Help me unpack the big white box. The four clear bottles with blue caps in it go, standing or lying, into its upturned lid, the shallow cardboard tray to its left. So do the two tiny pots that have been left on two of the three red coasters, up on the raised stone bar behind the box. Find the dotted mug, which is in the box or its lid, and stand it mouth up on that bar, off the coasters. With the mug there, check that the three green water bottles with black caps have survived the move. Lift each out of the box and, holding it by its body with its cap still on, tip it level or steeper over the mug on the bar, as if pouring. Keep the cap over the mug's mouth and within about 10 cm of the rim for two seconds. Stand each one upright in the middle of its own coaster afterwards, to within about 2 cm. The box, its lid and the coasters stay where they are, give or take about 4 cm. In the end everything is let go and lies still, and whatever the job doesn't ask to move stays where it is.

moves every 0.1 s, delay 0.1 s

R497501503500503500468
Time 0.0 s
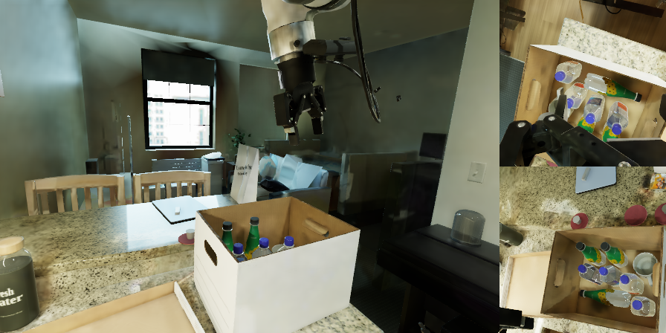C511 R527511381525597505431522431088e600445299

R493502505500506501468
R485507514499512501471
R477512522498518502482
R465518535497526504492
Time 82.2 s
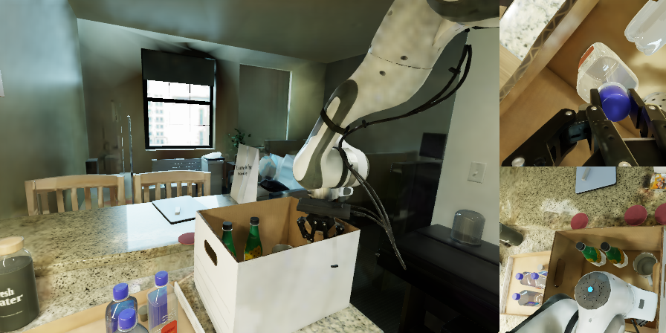C511 R550596419500600499407500536030e573452336

R499500501
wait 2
R499496500
R499491500
R495479498
R491468495
R483453487499500500490
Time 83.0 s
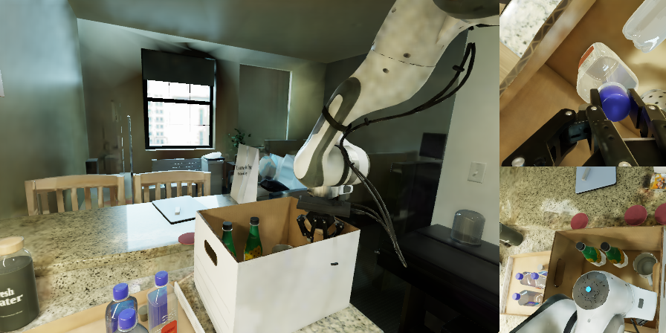C511 R549594419500600501407500535030e576451335

R477441482499499500490
R469431476
R464425473498499501490
R461422471498498500490
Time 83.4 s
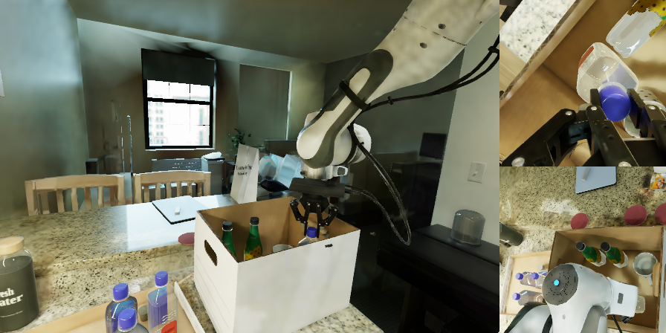C511 R542579415500600501406500533030e588447329

R460421471
R460422471499498498490
R460423472500498498490
R460426473500498497490
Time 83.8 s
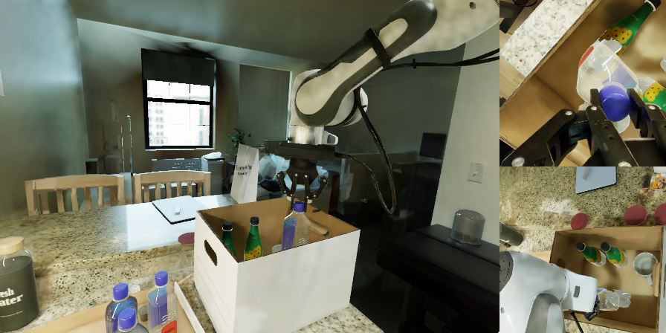C511 R529556407498600499405498530030e602445323

R459429474501498497490
R455435472501497496490
R451441471501497496490e480498495
R444451467500496495490
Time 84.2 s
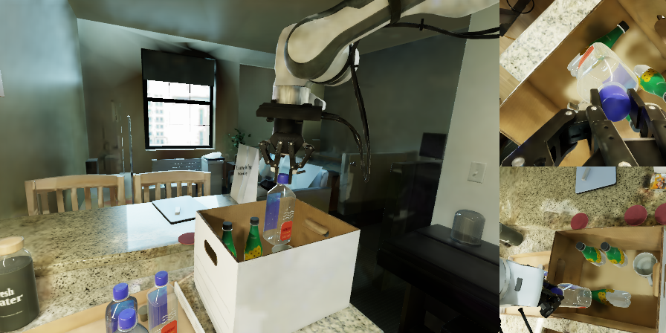C511 R517537399496600499404497527030e606445320

R438459464499495496490
R432468462499495496490
R427474462499495495490
R426482462499495495490
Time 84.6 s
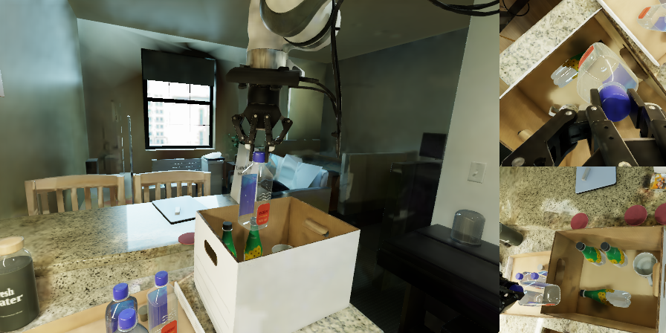C511 R498521386496600501402496519030e600444319

R427488463499495495490
R434504468499496495490
R442518472499497496490
R454541478498498496490
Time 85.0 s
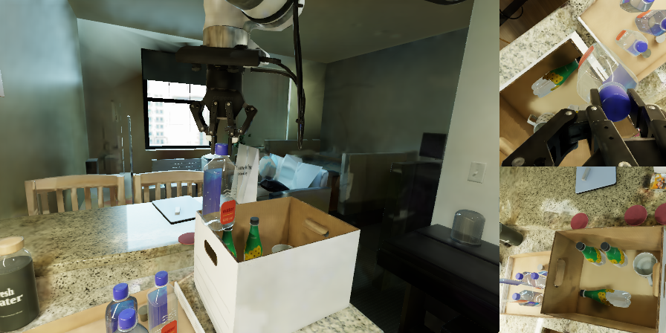C511 R481517375497600501401497513030e590445319

R461557483499500497490
R468573487
R473584488
R477590487
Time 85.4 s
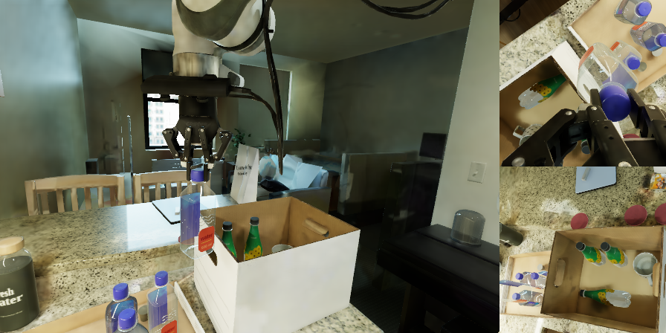C511 R469533369499600501400499510030e578447319

R480592486
R481591486
R481591485
R482585487
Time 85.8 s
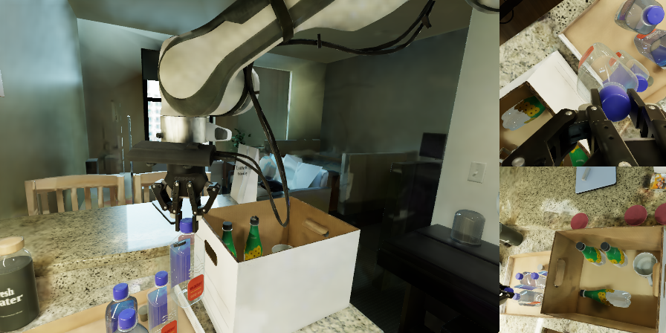C511 R464559366500600501400499510030e567451320

R483581488
R485570490e460525509
R487562492e465524510
R490549494
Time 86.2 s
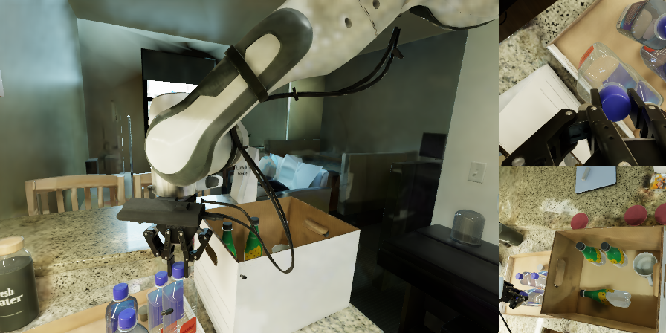C511 R461579364500600501400500510030e557456320

R494539498
R495529499
R495523498
R495518497
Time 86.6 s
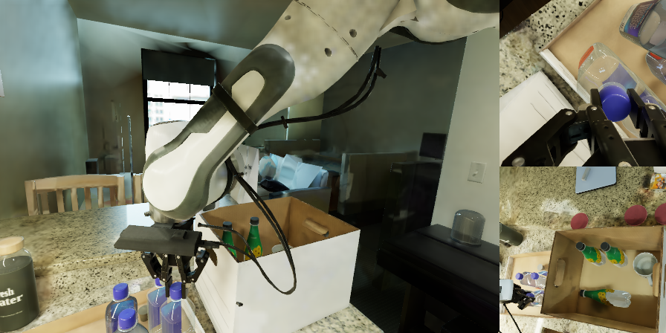C511 R460591363500600502400500510030e551460322

R495516496
R496514496
R496513497
R496512497
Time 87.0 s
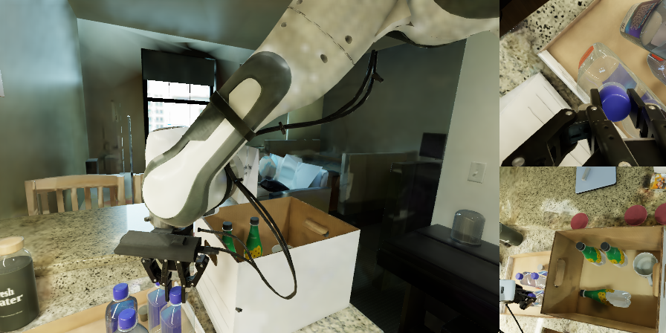C511 R460593363500600502400500510030e550461322

R496511497
R496510497
R496510497
R496509498
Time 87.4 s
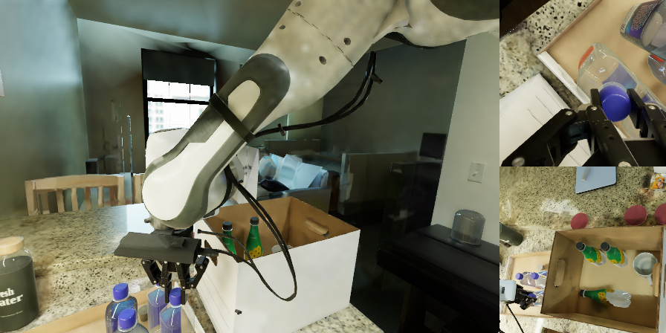C511 R460594362500600501401500510030e549462323

R496506499
R496503500
R497500500
hold
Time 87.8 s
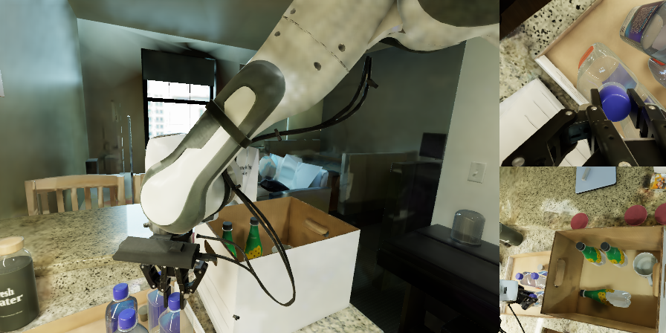C511 R459596362500600500401500511030e548463323

hold
hold
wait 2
R501499500499499499526
R501499500499499499526
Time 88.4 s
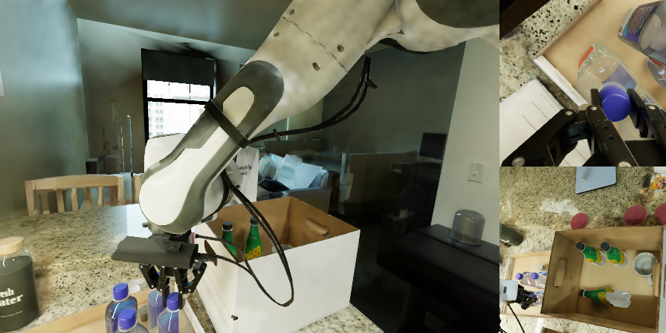C511 R458596362500600500401500511030e548463323

R501499500499499499526
R502499500499499499518
R502495500499499499508
R501491500
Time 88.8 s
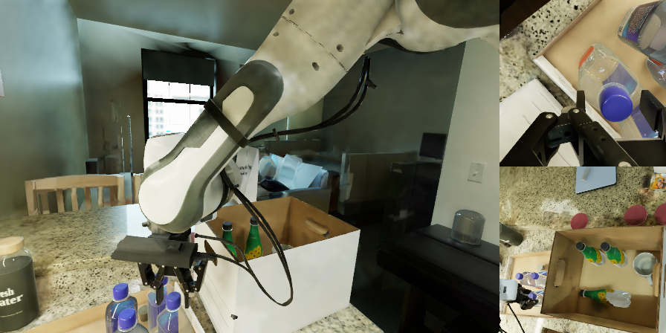C511 R458596362500600500401500512057e548463323

R503479502500502500500
R505469504500505500500
R511451509499512501500
R516437513499517502500
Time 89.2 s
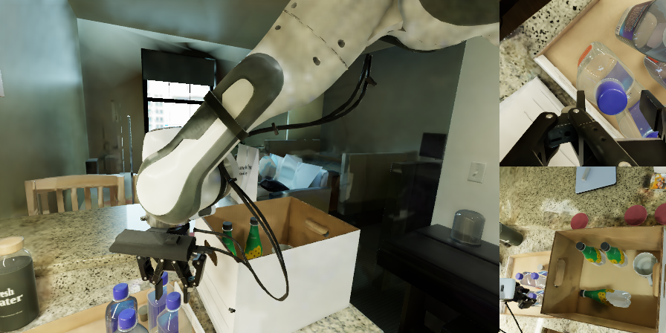C511 R458592363500600499401500514057e550462323

R523427519499524502500
R530424522498530503500
R540435526498534503500
R548448528498536503500
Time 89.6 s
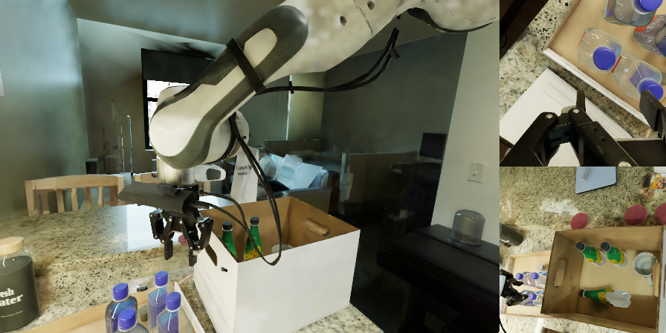C511 R461572370498600498407498537057e559455323

R559470530498537503500
R567487531497538503500
R575503533497539503500
R578513535498539504500
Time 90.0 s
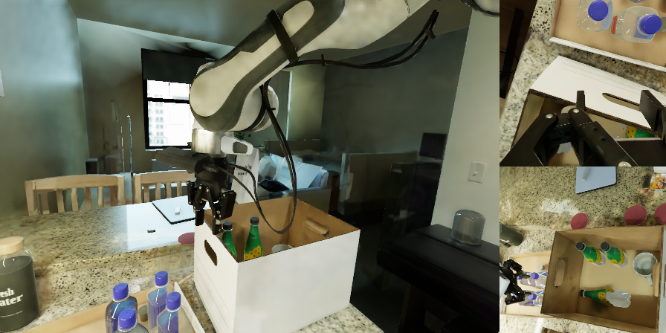C511 R475562382495600498427498569057e571450323

R575520537499538505500
R572524537499537506500
R565528539499535506500
R559531541499533506500
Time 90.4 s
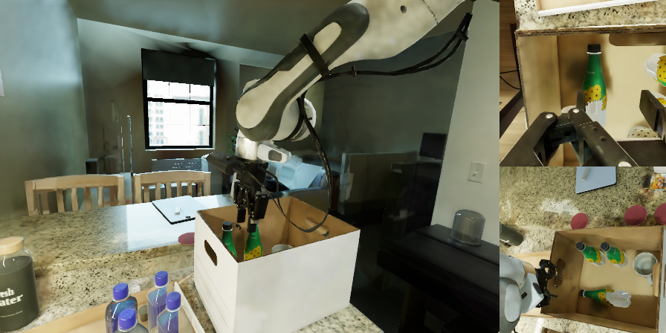C511 R497568396492600498458498591057e579448325

R551535546499530505500
R544540552500528504500
R539546558500526503500
R537550562501524502500
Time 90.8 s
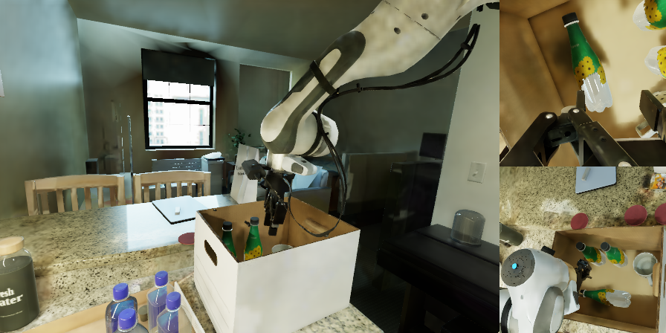C511 R513577410486599499489499599057e579449330

R535551566501522501500
R534551568501521500500
R529550564501518500500e466535546
R524550558502516500500e471536546
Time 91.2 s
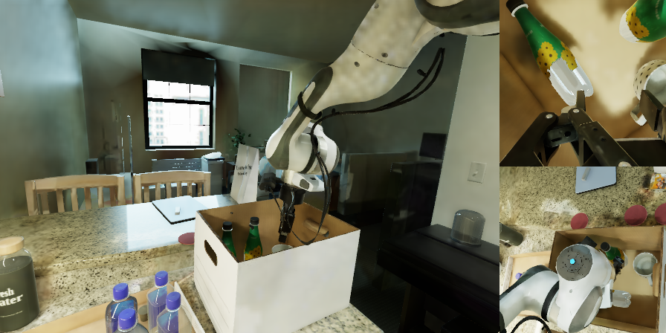C511 R524590427483599501513502599057e569455339

R516545546502512500500
R510540535502509500500
R503530524502505500500
R499522516503503500500
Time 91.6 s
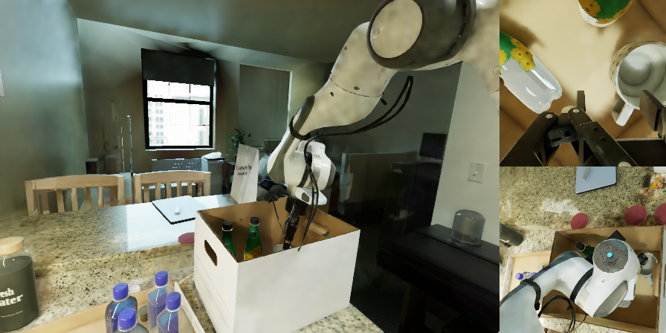C511 R530603439483599502527503596057e562464350

R499512511503501500500
R500505509503500500500
R502500508503500500500
R503498507503500500500
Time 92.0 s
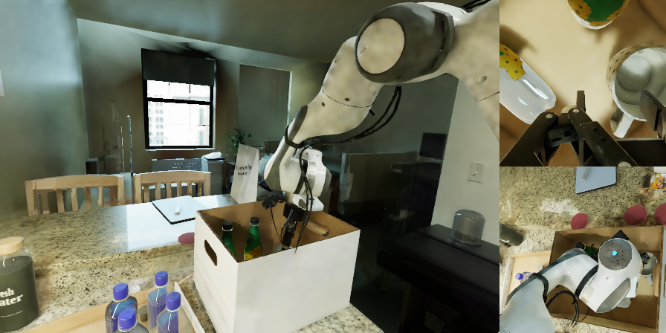C511 R528608441483599502528503596057e560468353

R504498506503500500500
R504499505
R503499504
R503500502
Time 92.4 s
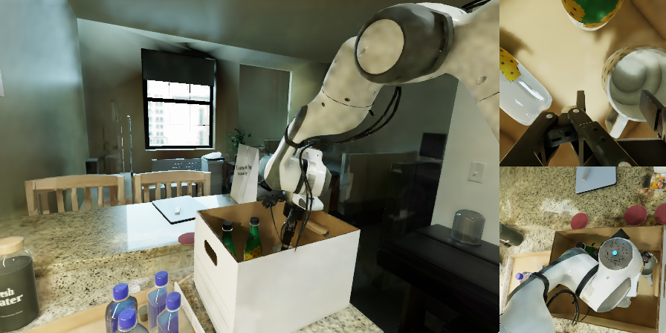C511 R529607442483599503528502596057e560468353

hold
R501501498
R501501497
R501501497
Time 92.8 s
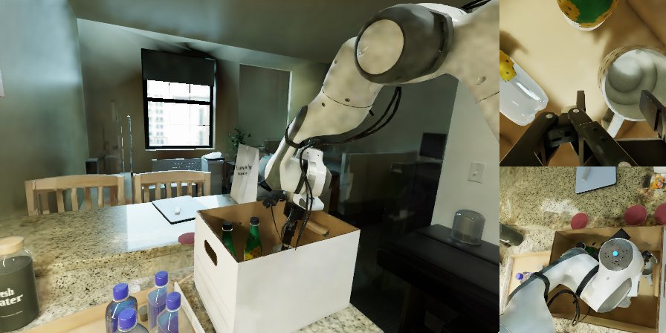C511 R529607443483598504528500596057e560468354

R501500498
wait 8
R499504500
R499508500
R497518501
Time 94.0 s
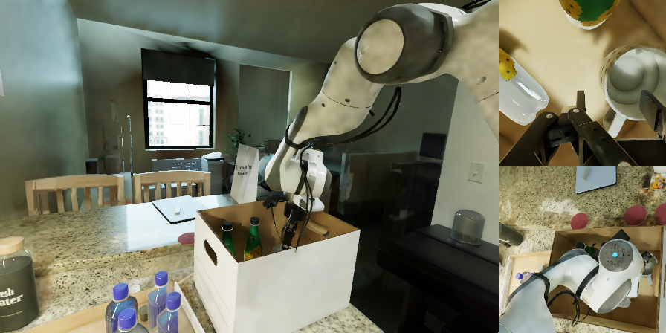C511 R529608442483599504528500596057e560468354

R497527502
R496535503
R496539506
R495535508
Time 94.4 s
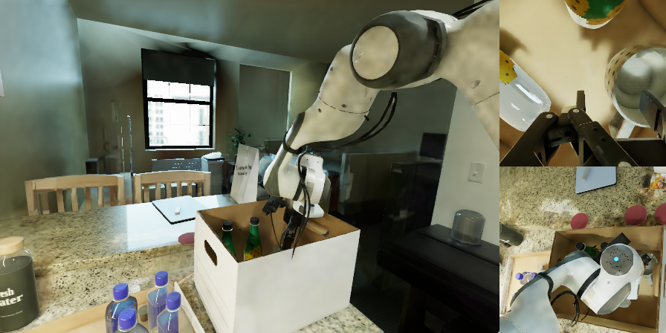C511 R529613441483598504528501596057e558470355

R494530511
R494520511
R495513511
R495507510
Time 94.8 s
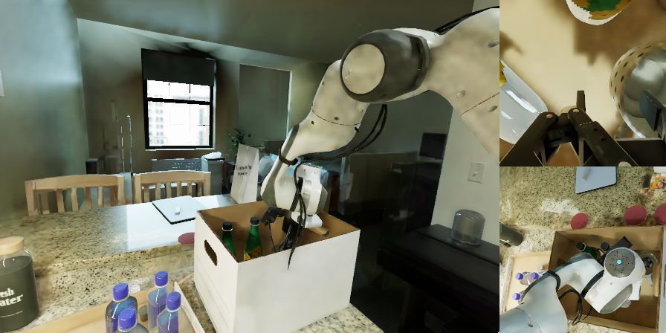C511 R529621441484599504528501596057e556475358

R496505509
R496504508
R496505507
R497505506
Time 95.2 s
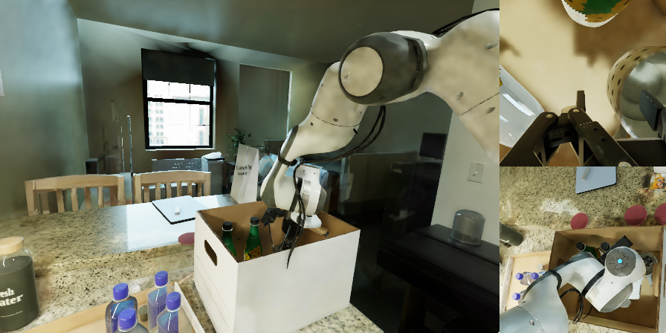C511 R528621442484599505528500596057e556476359

R498505504
R499503502
hold
hold
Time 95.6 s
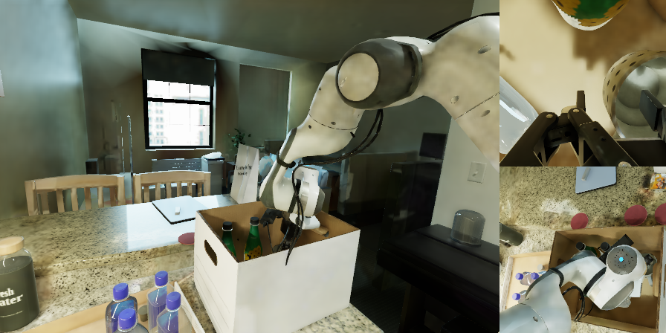C511 R528623443484599505528500596057e555477360

R499498499
R500498498
R500498498
R500499498
R500499498
R500499498
R500499498
R500499498
R500499498
R500499498
R500498498
R500498498
R500498499
R500498499
R500498499500500500460
R500498499500500500460
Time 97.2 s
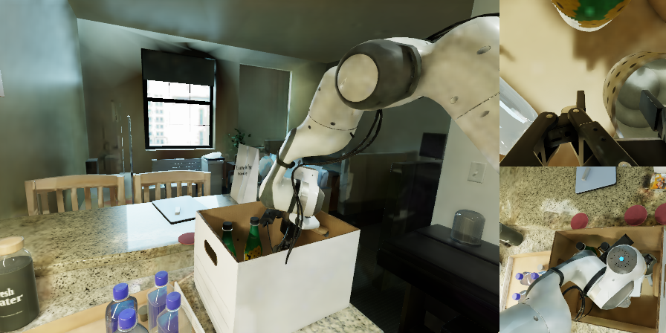C511 R527623443483599504528500596055e555477360

R501499499500500500460
R501500499500500499460
R502500499500500499468
R502500499500500499478
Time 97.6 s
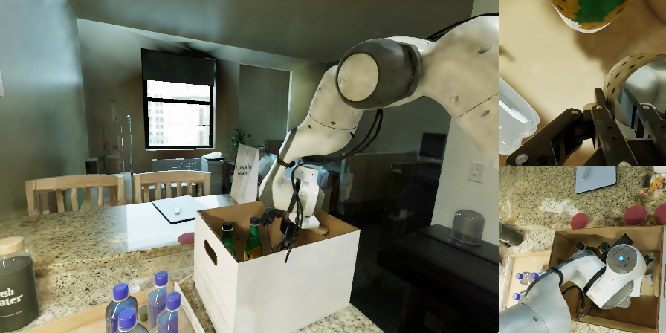C511 R527622444483598504528500596022e555477360

R502500499500500499488
R502500499500500499494
R502500499500500499494
R502500499500500499494
R501500499
R501500499
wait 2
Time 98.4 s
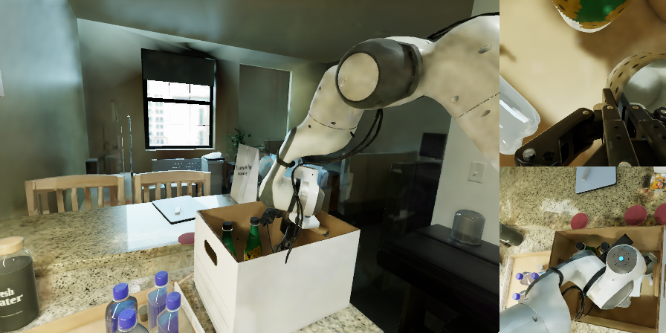C511 R527622443483599504528501596006e555477360

R501496500
R501491500
R500478499
R498464498
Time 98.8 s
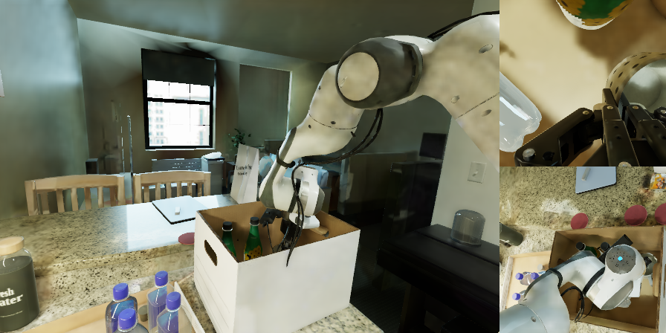C511 R528622443485599504528501596006e555476359

R495444497
R493428494
R491415489
R491408485
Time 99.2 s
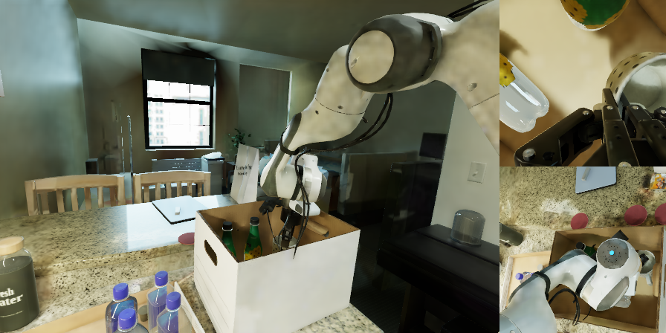C511 R528612442486599504528500596006e557471355

R491405482
R491404481
R490406483
R488408485501500503494
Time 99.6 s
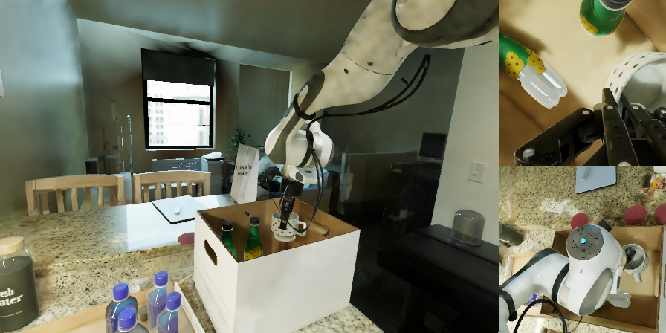C511 R525586438486599504528500596006e567457342

R480416496501500503494
R473423505
R460435523
R450443538
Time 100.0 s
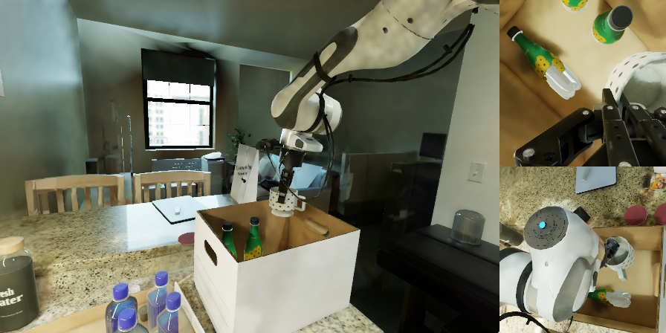C511 R522562433484599503527502596006e579449333

R439454553
R430462563
R423476567
R420487568
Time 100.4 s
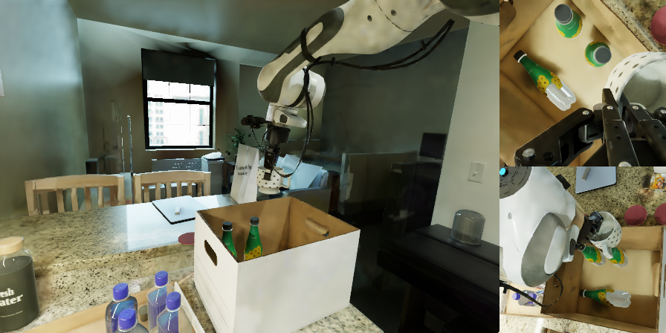C511 R510546441483598503528502596006e575451335

R424507562
R428522556
R434543546
R438557538
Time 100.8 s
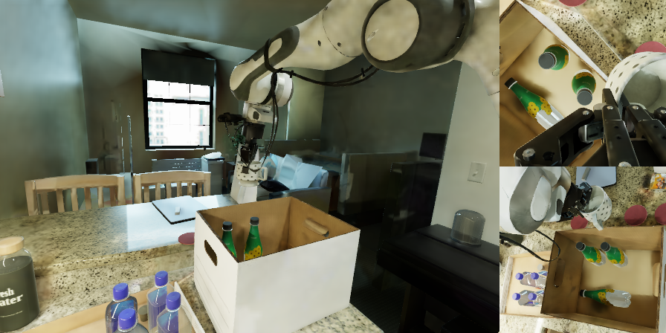C511 R491546456485599504528500596006e558466348

R442568531
R444574527
R448571526502500504494
R452568525502500505494
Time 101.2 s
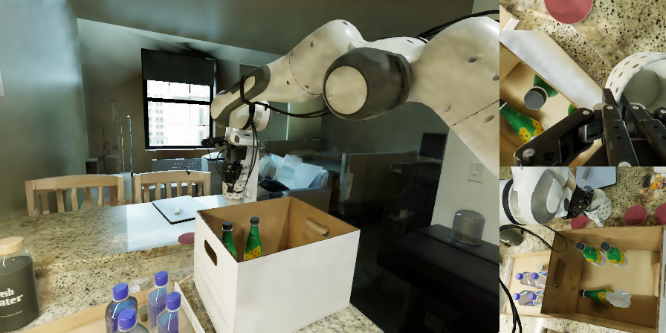C511 R479566460488599503528501596006e548481356

R459559522502500505494
R465552521502500506494
R471539520502500506494
R476529518502500507494
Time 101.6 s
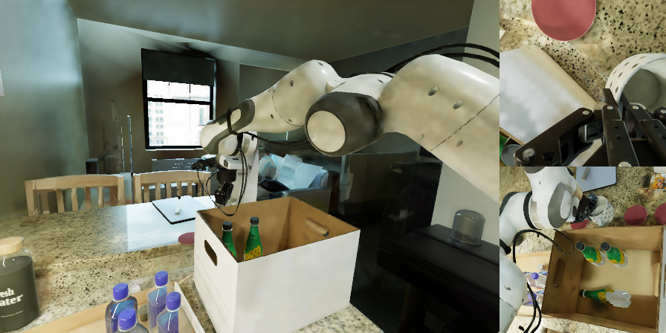C511 R472583462490599503528500596007e543494361

R479519516502500507494e504527517
R481514514501500507494
R484509514501500506494
R486506515502500505494
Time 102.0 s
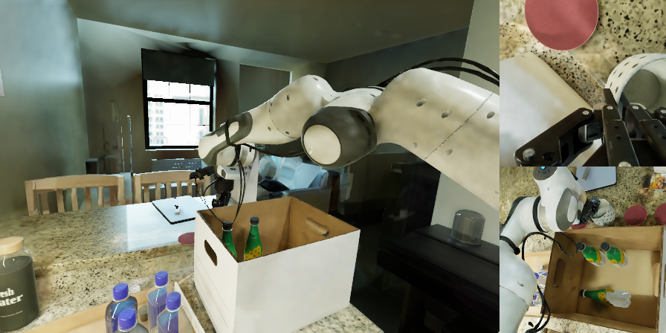C511 R470592463488599502528501596007e542499363

R487505515503500505494
R486504513503500505494
R487503512502500505494
R487503512502500504494
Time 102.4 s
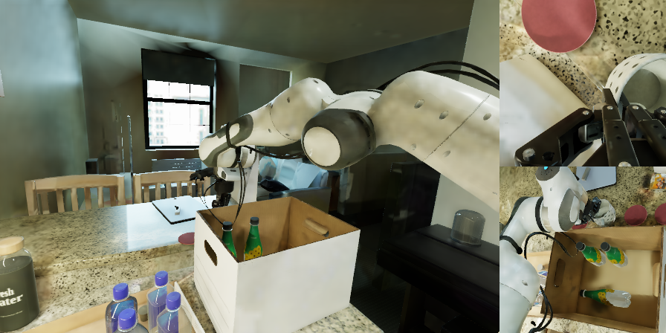C511 R469593463488599503528501596007e542500364

R488502512502500504494
R488502512502500504494
R488501512502500504494
R489500512502500504494
R491500510502500503494
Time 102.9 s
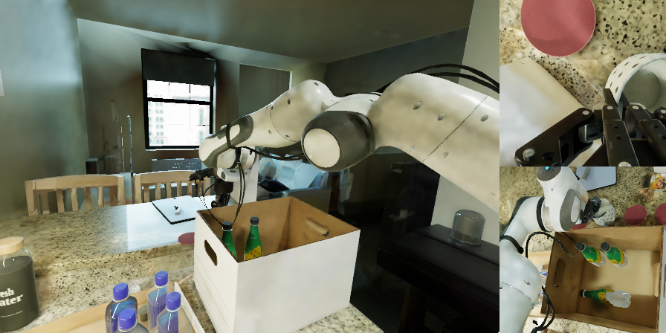C511 R468594464486599503528501596007e543501365

R493500506
R495499502
R496499500
R498499498
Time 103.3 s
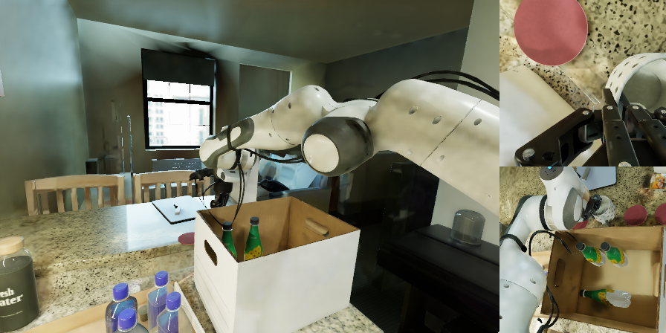C511 R467594467484599504528500596007e543504367

R499499498
R500499498
R501499498
R501498498500500500540
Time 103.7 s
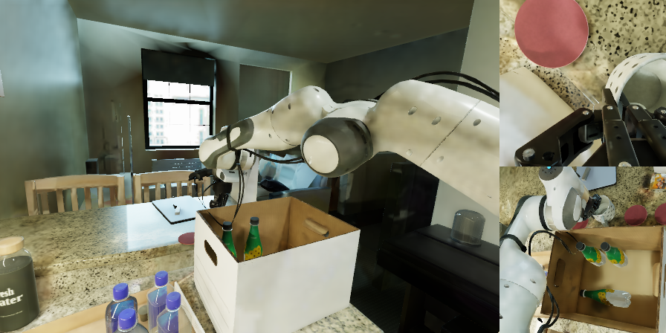C511 R466594467484599505528500596007e543504367

R501498498500500500540
R501498498500500500540
R502498497499500499540
R503494497499500499540
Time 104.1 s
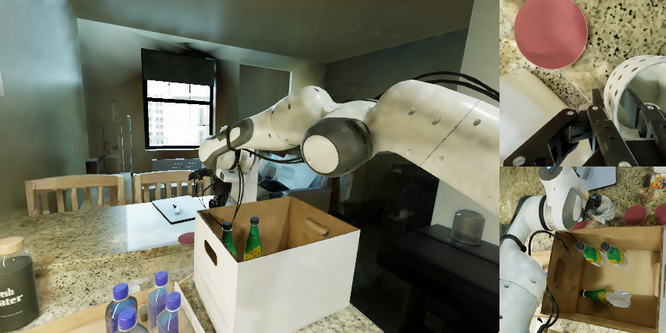C511 R466594467483598505528500596028e543504367

R504491497499500499540
R506479497499500499540
R508468496499500499531
R511451493498500499521
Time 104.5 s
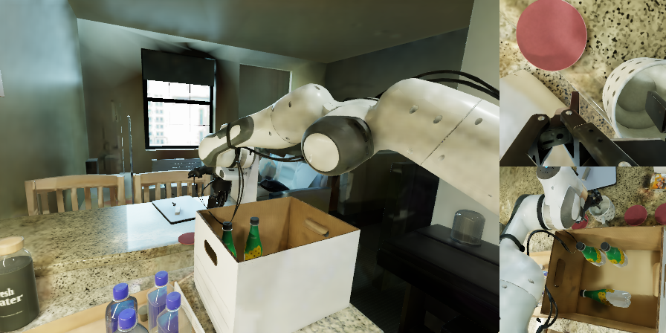C511 R465591467482598506528499596071e543503366

R514439491498500498512
R520434483497497497500
R524434476496495496500
R531447462495488494500
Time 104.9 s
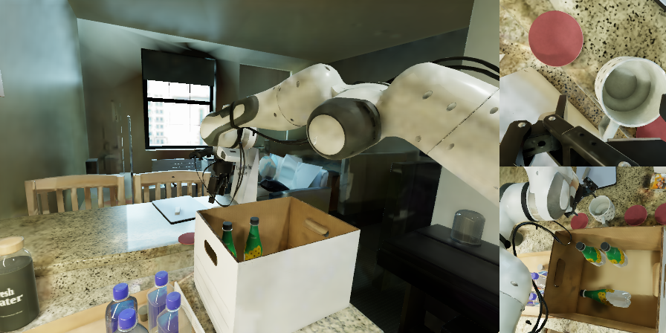C511 R466573467482598507527498596088e545495364

R537460452493482493500
R546479437492475492500
R554493426491469491500
R559507419490467490500
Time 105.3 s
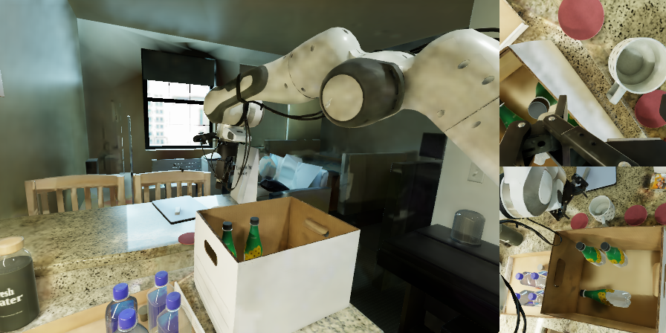C511 R473560457487599501510500599088e549482358

R562515414489466490500
R561527417490469492500
R560536422491472493500
R557549432493478496500
